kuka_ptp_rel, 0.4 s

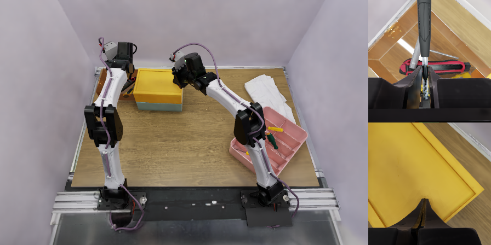R joints 33 136 125 -19 -13 -8, 531 80 164, 59 65 -48, 74 -67 0, 0. L joints -4 123 117 -41 -37 -31, 547 353 188, 59 55 -59, 67 -74 -3, 8. Camera -165 43 961, 50 -1 -87, -1 -100 0

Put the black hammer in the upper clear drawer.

R: PTP_REL {A1 0.05, A2 -0.12, A3 -0.07, A4 -0.03, A5 0.05, A6 0.03}
L: PTP_REL {A1 0.12, A2 -0.28, A3 -7.11, A4 5.74, A5 0.39, A6 -0.15}
L: GRIP(0.0)
